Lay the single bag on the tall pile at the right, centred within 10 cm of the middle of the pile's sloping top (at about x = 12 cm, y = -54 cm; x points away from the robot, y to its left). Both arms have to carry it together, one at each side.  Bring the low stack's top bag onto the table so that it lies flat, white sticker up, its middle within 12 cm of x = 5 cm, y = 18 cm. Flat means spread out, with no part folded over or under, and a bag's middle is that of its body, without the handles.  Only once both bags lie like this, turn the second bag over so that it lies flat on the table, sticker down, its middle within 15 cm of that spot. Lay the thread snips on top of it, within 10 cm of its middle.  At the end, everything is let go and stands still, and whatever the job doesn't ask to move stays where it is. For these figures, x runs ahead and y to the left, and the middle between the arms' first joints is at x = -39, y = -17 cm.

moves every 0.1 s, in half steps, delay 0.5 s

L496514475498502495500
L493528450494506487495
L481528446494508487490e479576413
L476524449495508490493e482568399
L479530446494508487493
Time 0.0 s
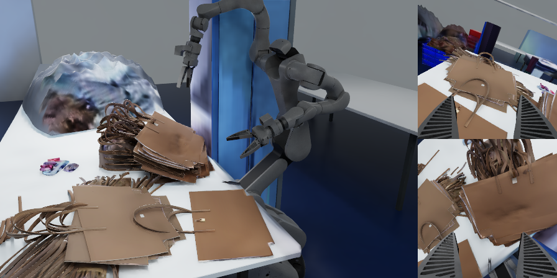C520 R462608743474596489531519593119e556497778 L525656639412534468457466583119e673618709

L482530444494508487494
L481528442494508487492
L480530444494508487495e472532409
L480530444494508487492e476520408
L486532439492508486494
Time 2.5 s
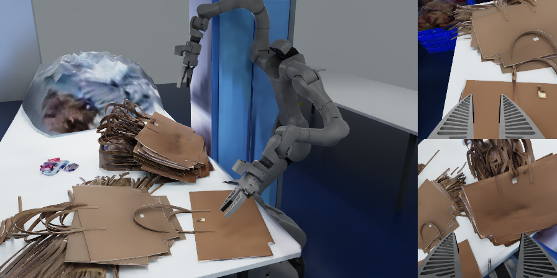C520 R462608743474596489531519593119e556497778 L513699566438575476477513597050e639624623

L476518432493504491494
L470520438494504493500
L463524455
L464520465
L468522482
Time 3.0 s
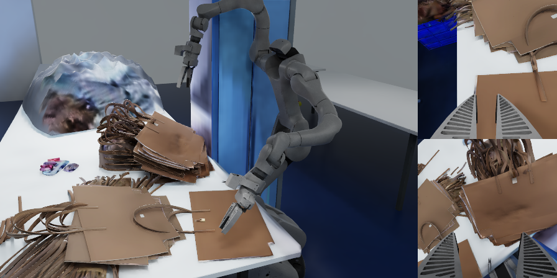C520 R462608743474596489531519593119e556497778 L511709552447581475486520597035e625615613

L480510491
L483510494
L485516494
L485514494
L487510495
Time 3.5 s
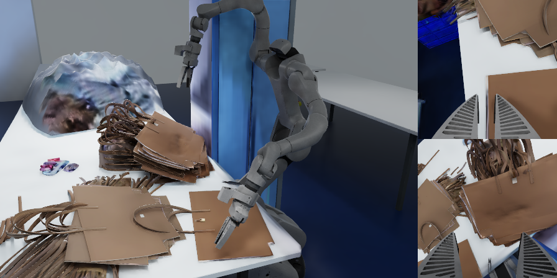C520 R462608743474596489531519593119e556497778 L505718541451583474489524597031e610614610

L489508496
L490508498
L491508497
L492510497
L492508497
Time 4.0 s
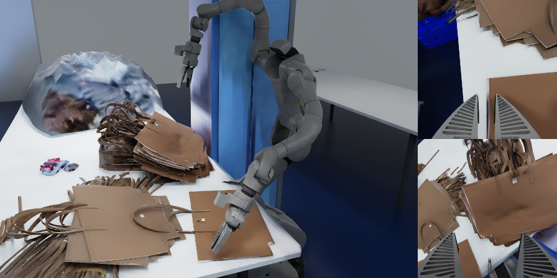C520 R462608743474596489531519593119e556497778 L502722539450583474489524597031e605616611

L494504500
L496500500
hold
hold
hold
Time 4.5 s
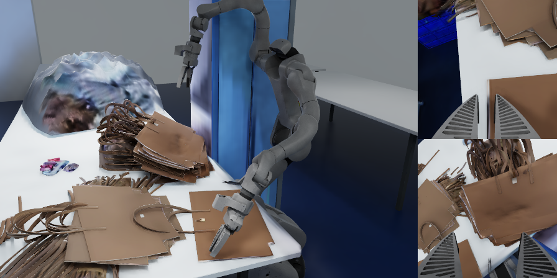C520 R462608743474596489531519593119e556497778 L501724538450583474489524596031e601616611

R497504497e494502498
R486514491500498500500e480504491
R472530479501496498500e459512479
R460550470503492497500e438520466
R452570461503490497500e423530459
R450590450504488495500e411540452
R452612440502484494500e400556446
R460632430501482492500e395570442
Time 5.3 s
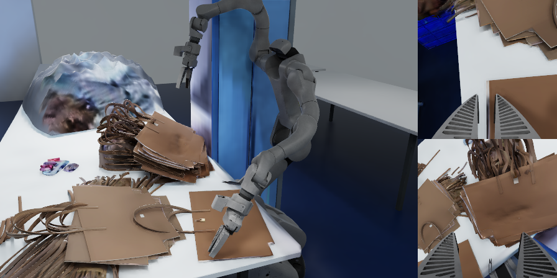C520 R461610742474596489531519593119e553498777 L500724538450582474489524597031e600616611

R471650421500480489500e394586442
R487666414498478489500e396602441
R507680407497478486500e404614443
R528686406495476483500e413626447
R550688405492476482500e426632452
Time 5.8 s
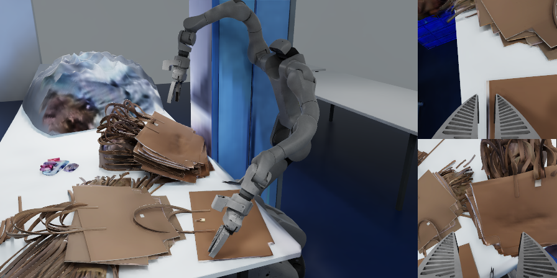C520 R448629729478597487521518596119e534508766 L500724538450582474489524597031e600616611

R570684408490478481500e440634459
R584674416488480481500e456632464
R598658419487480483500e469626469
R601640433489482483500e479614475
R597616438489486483500e487602483
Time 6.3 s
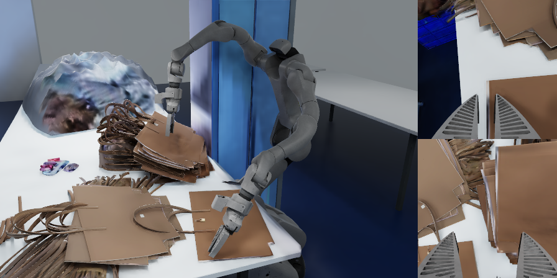C520 R447669706491597479504521598119e511533753 L500724538450582474489524597031e600616611

R586592451490490486500e494584487
R569568468491492488500e499562491
R543540482496496494500e500538494
R521520495e501516498
R507506498
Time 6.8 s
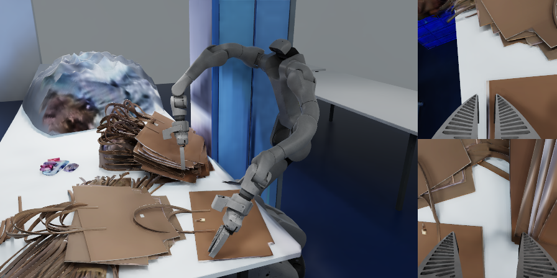C520 R467706685508595469492532594119e502562746 L500724538450582474489524597031e600616611

R501504503
R501504503
R501502503
R504502501
hold
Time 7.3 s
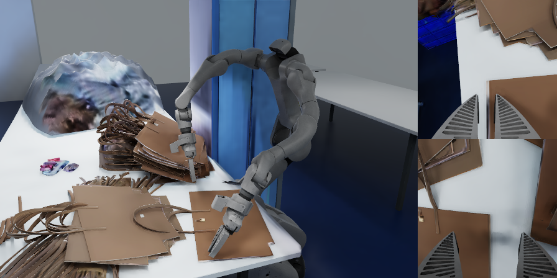C520 R478717678516592464490537592119e501573744 L500724538450582474489524597031e600616611

hold
hold
R501508498500498500460 L498500499
R500514494500498500460 L494502500
R502514494500500500460 L494504500
R506514496499500497460 L492506499
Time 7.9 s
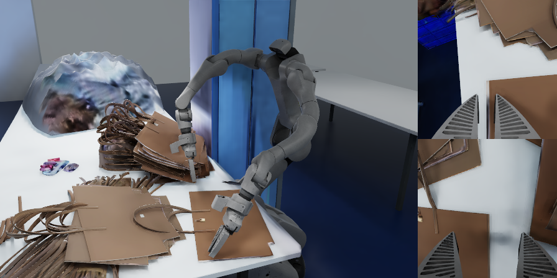C520 R478717678516592465490537592119e501574744 L500724538450582474489524597031e600616611

R503512492499500497464 L492506499
R505512493501500498489e506514489 L490506498
R505510493e509510486 L490506498
R512510491 L492506499500498500500
R507510492 L492504499
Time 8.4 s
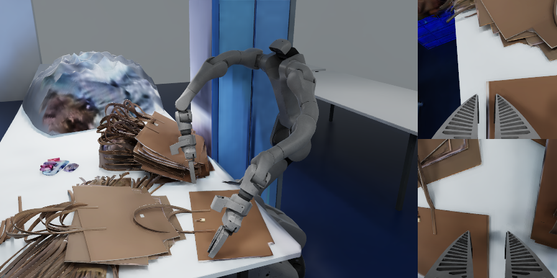C520 R478719677516592465488537592053e501576744 L499725538450583474489524597031e599617611

R502512494 L492506497
R501510498 L494506493
R501510498 L493504495
R501510498 L495502496
R501510496 L494502498
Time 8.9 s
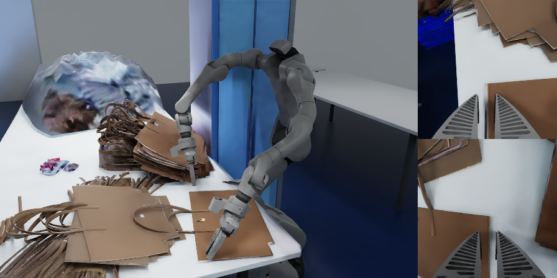C520 R479722676516592465488537592029e502580743 L497727538450583474489523597031e596617612

R501510498 L496502499
R501510498 L496502499
R501508496 L496502499
R500508496 L496500499
R501508498 L498502499
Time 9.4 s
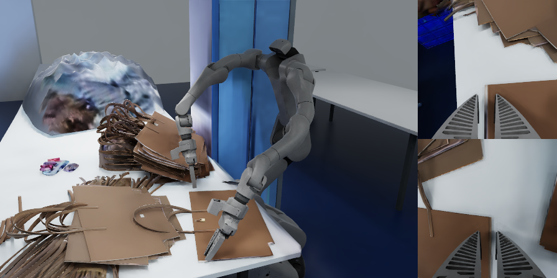C520 R479724674517592465488537592029e502583743 L496728538450583474488524596031e593617612

R503508499
R501504498 L498504499
R499504497 L498504499
R499506497 L500502500
R501506498
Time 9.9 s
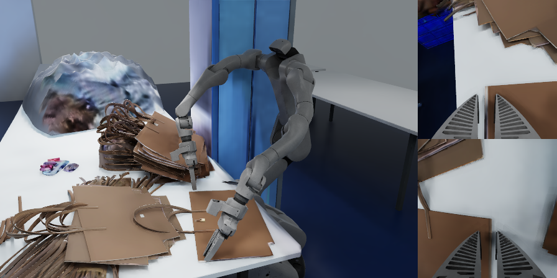C520 R480727674516592465488537592029e502586744 L495729538450583474488524596031e592617612

R501506498e505504493 L502500501
R501506498
R510506495 L502502501
R508506495 L502504501
R506506496498500499491 L502506501500498500491
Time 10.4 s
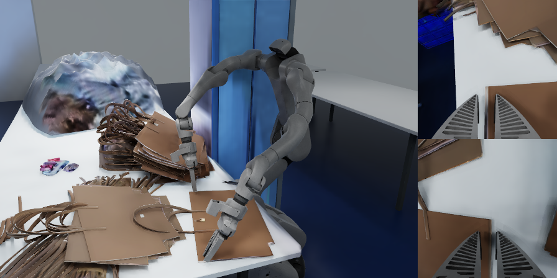C520 R480728673516592465488537592029e502588744 L495729537450583474488524596031e591617613

R506504496498500499491 L502506501500498500491
R504498495498500499486e500496500 L503504499500498500486
R501498496498500499491 L504504495498498499491
R498498499498500499485 L504504495498498499485
R496498500499500502489 L504504500500500500489
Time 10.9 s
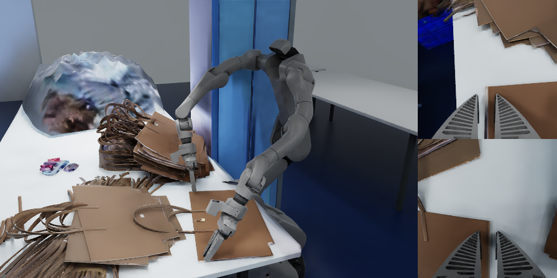C520 R479729674516593466488536592027e502589744 L495729538450582474489524596028e591617613

R499500502500500500493 L504502501500500500493
R497498501500500500493 L504502501500500500493
R497498501500500500493 L502502501500500500493
hold
R500502500 L503502499
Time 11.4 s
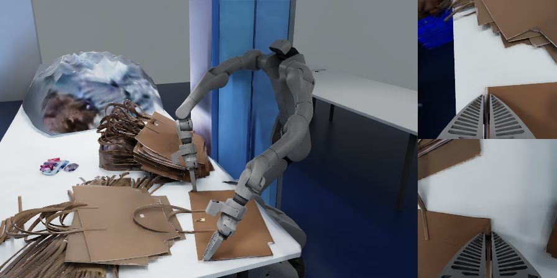C520 R480729673517592465489537592008e502589744 L495729538450582473488524596008e591617613

R500504500 L501504498
R500506500 L501504498
R500500500 L500500500
R500500500
hold
hold
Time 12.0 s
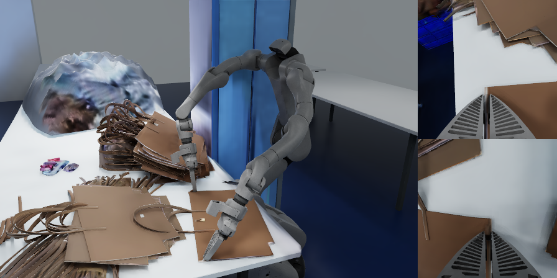C520 R480729673517592465488538592008e502589744 L495730538450582473488524596008e592617613

hold
hold
hold
hold
R502452505499498497493 L507452505508498503493
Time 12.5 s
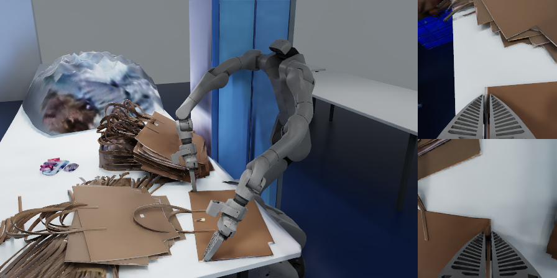C520 R480730673517592465488537592008e502588744 L495730538450582473488524596008e592617613

R503404510498496495493 L514406509513498505493
R498376506496494494493 L520384509514500503493
R498374506496494494493 L523384508514500503493
R500374506496494494493 L519380507513498505493
R501374503494494493493 L518382509513498505493
R500374506495496496493 L517382513513500505493
R501374509495496496493 L515380516515500506493
R499376521499496497493e509418529 L512382530519498507493
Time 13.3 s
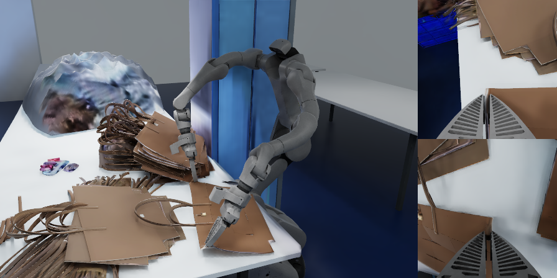C520 R481713676522591464488539591008e502575743 L497712540448583480486514598008e601612609

R497380531503498499493e511418534 L508382541521498508493
R488386549509500505493 L503394561524498509493
R491394560512498509493 L502400571526498510493
R490406575517498511493 L501416585528498510493
R487414582519500511493e544418525 L500422594530496511493
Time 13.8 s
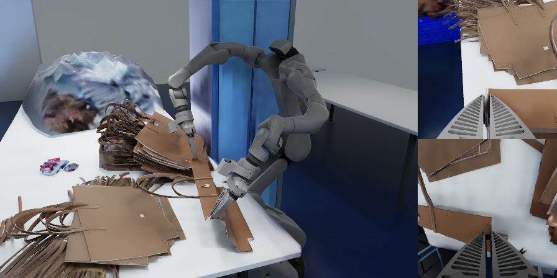C520 R482683680528589464485541590008e505554744 L502683544444582491484499599008e611600606

R487420589520500514493e547420530 L501434603533498510493
R485418586520502516493 L498440604533498510493
R485420586520502516493 L503438591529496508493
R487422589522500515493e550440527 L505434596531494507493
R485424593522500515493e545446534 L508436601533494508493e544460514
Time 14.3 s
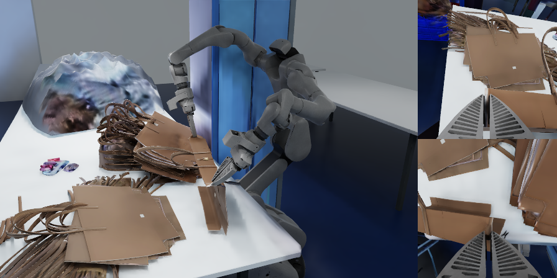C520 R480659697524594475483530594008e512534749 L503657560437577508481475595008e617592605

R488422585519502513493 L508438607533494508493e544480514
R492448561514500509493 L507468579525496503493
R494472538509500505493 L505496551515500499493
R497484526505500504493e504486529 L501500532508500501493
R495486526507500505493e502486535 L497492531506500502493
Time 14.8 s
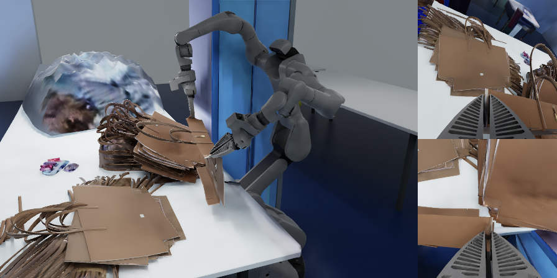C520 R476641721511599495481507598008e524519755 L501639585428565526484448584008e625586607

R494484517 L496494528506500500493e509488503
R494484521503500503493 L495492526508500503493e508484503
R494486523505500504493 L497496526506500500493
R495486526507500505493 L495496530506500500493
R496490516 L496496518
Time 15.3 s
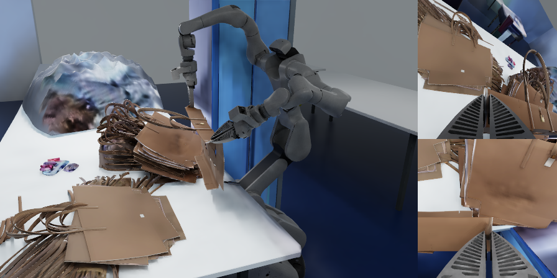C520 R475632735505600506482495598008e529512759 L502632601426558535484435574008e631585609

R494494515504500501493e497494520 L494498517504502501493
R494494523504500501493e495496526 L491500524
R494494521503502503493 L489498530506502502493
R494494523 L490500528506500502493
R490494526506500502493 L492504529506500502493
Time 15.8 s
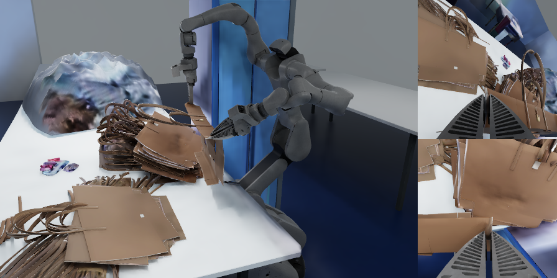C520 R474629741503599510482491598008e531510763 L501631607426555538484431570008e633583609

R490494526506500502493 L492504529506502502493
R494496528506500502493 L492502529
R494496528506500502493e500496517 L491498531504502501493
R492496527506500502493e498496518 L490502528504502500493
R492500521 L490508526
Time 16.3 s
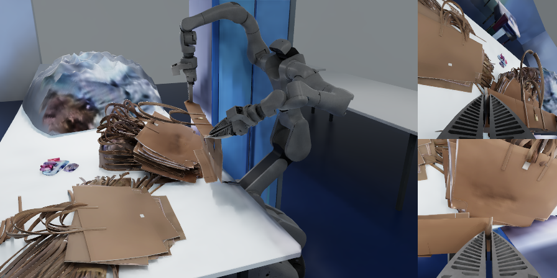C520 R472628747502599514483487598008e531509766 L500632613426553541485428567008e633584609

R494500521503500503493 L490508526504502500493
R494500521503502503493 L490510528
R492498523504500501493 L488506527504502501493
R490500526506500502493 L488506527
R493500525 L490506528504502501493
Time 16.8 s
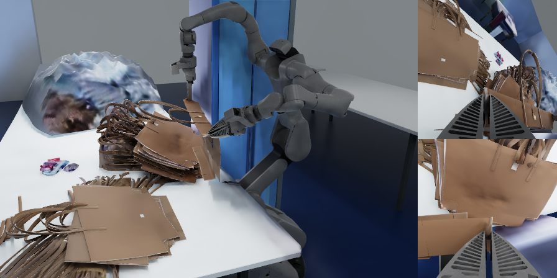C520 R471627754501598519483481597008e530509768 L498633621427552544486425565008e634585610

R492502527506500502493 L490506528504502500493
R494502515 L491500518
R494502515504502501493 L491500518502502501493e494516498
R492502523 L489506524e492522497
R490502526504500501493 L486496527503502503493
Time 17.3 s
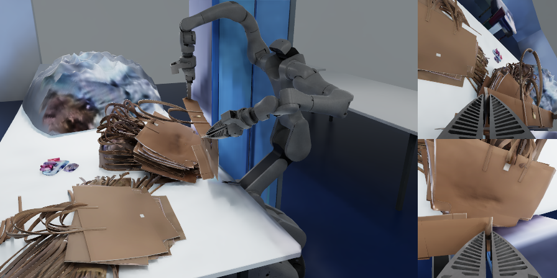C520 R470627760500597523484478596008e530508770 L497637627428551547486423563008e633586609

R489504524506500502493 L486498527504502501493
R491504524 L486502527504502501493
R490504526506500500493 L483500528e491518497
R491504524 L484502526504502501493e490526498
R493504525504500501493 L482498525
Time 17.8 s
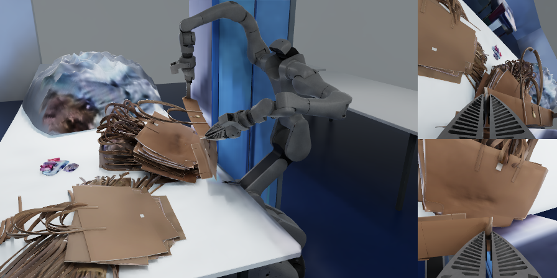C520 R468627766499597526485474595008e530508771 L495640633430551549486422561008e631588609

R494502517 L488492515
R491504514504502501493 L486496514501502503493
R487504517 L481504517
R485506518504500501493 L475500516e484530498
R484508520506500502493 L476500519501502503493e484540498
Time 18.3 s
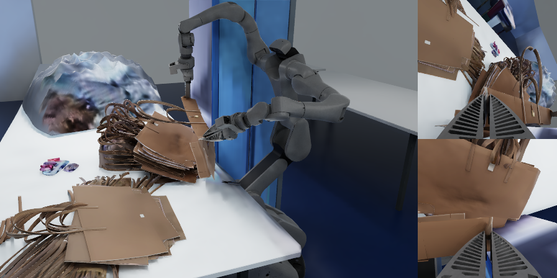C520 R466628772499595530485470594008e528509772 L493643639431550552487420559008e629590608

R484508522 L475494523
R484506522504500501493e489506507 L476496519
R484508520503502503493 L477502517
R484508522506502502493 L477504517e483528500
R491506514 L483500511e487528501
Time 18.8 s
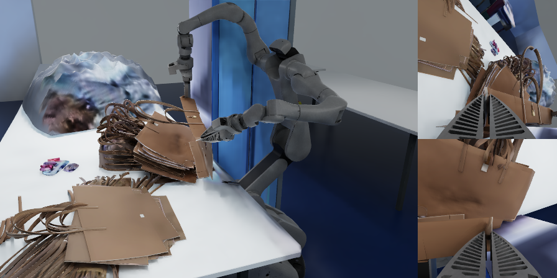C520 R464629776498594533486467594008e527510773 L490646644432550554487420558008e627593608

R488506510 L481498510
R484508513504500501493 L478504513
R484510515 L471504511
R480510514503500503493 L469500510499502504493
R479510516 L469500510
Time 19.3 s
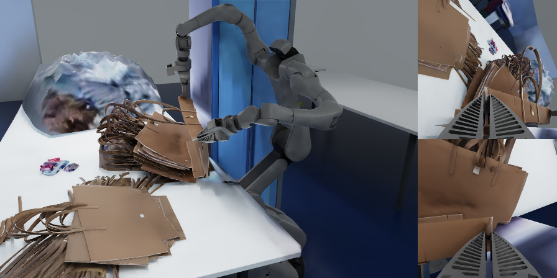C520 R461630781497593536488464592008e524511773 L485648649432549555488419557008e623599608

R479510516503500503493 L469496510
R479510516 L469500510
R480510514504502501493 L468502507
R486508508e491510488 L478496502
R489508507 L478498502
